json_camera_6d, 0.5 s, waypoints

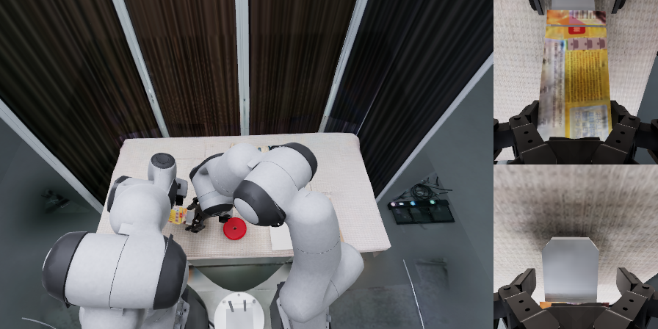R -241 225 1181, -71 43 56, 6 82 -56, 85. L -335 171 1103, -27 56 78, 4 82 -57, 68. Camera 1137, 0 -56 -83
{"right": {"position": [-0.241, 0.225, 1.181], "rotation": [0.704, 0.366, 0.609, 0.060, 0.824, -0.564], "gripper": 0.085}, "left": {"position": [-0.335, 0.171, 1.103], "rotation": [0.963, 0.122, 0.240, 0.040, 0.819, -0.573], "gripper": 0.068}}

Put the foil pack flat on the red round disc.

{"right": {"position": [-0.240, 0.223, 1.183], "rotation": [0.708, 0.361, 0.607, 0.058, 0.827, -0.559], "gripper": 0.085}, "left": {"position": [-0.336, 0.173, 1.102], "rotation": [0.961, 0.124, 0.246, 0.041, 0.819, -0.572], "gripper": 0.029}}
